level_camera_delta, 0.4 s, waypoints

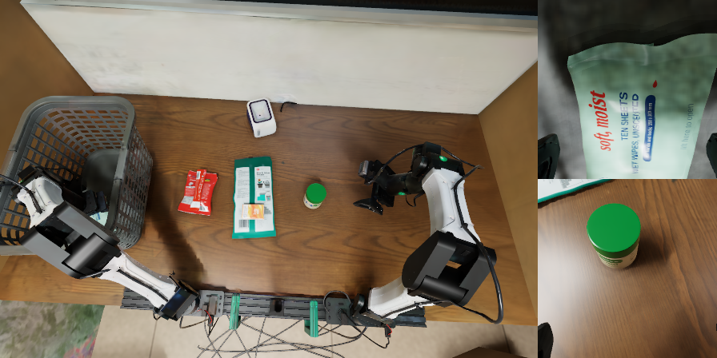R 288 744 294, -62 76 19, 30 0 96, 97. L -539 840 239, -3 100 1, 89 2 45, 88. Camera 908, 2 92 40, 100 -2 0

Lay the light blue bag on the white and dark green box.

R500500500500500500499 L506526493498499496501
